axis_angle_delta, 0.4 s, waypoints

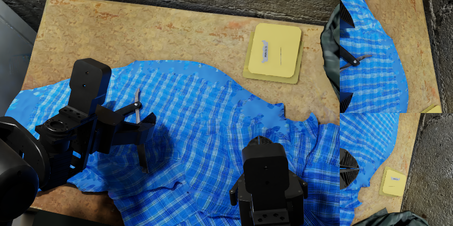R 312 -150 126, 71 23 -67, 31 -95 0, 0. L 361 94 41, 55 -15 -82, -25 -97 0, 94. Camera 178 -173 848, 21 23 -95, 22 -96 -18

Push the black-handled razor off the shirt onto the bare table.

right position: 0.0 0.1 0.1; rotation: 0.44 -0.88 0.19 0.2
left position: 0.1 0.1 -1.8; rotation: 0.58 -0.20 0.79 0.1
